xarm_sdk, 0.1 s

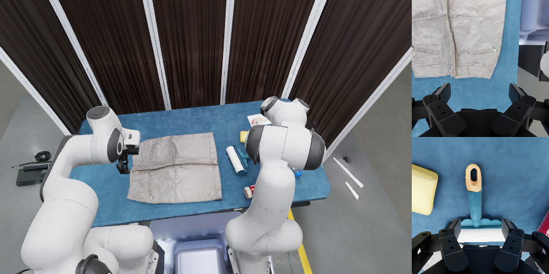R 484 -378 104, -13 44 -89, -97 -25 2, 60. L 325 252 295, 0 -1 -100, -100 -3 0, 85. Camera -164 -46 1181, 56 -3 -83, -6 -100 0
right.set_servo_cartesian([483.7, -377.6, 104.0, 178.8, 27.1, -76.0])
right.set_gripper_position(598)
left.set_servo_cartesian([324.7, 252.3, 295.4, 179.7, -0.8, -88.2])
left.set_gripper_position(849)

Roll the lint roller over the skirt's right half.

right.set_servo_cartesian([494.0, -379.5, 93.7, 179.3, 29.5, -75.1])
right.set_gripper_position(600)
